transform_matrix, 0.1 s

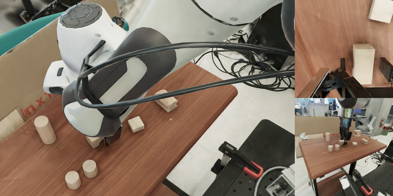R 586 62 22, 0 0 -100, -99 17 0, 60. Camera 199 333 749, 41 -45 -79, -74 -67 0
matrix: -0.166 -0.986 0.004 0.586 -0.986 0.166 0.000 0.062 0.000 -0.004 -1.000 0.022; gripper: 0.060

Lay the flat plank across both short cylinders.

matrix: -0.165 -0.986 0.004 0.587 -0.986 0.165 0.001 0.058 -0.002 -0.004 -1.000 0.044
